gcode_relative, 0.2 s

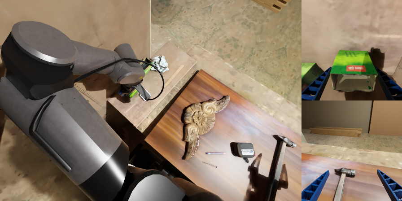R 432 -322 168, 92 24 -30, 25 -97 0, 101. L 233 511 65, 1 12 -99, -100 4 -1, 93. Camera 86 258 726, 23 18 -96, 64 -77 0

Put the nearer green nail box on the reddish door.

T1 G91 G1 X0.0 Y0.0 Z0.0 A0.0 B0.0 C0.0 S101.0
T2 G91 G1 X1.1 Y0.7 Z-3.2 A0.0 B-0.1 C-0.1 S92.8
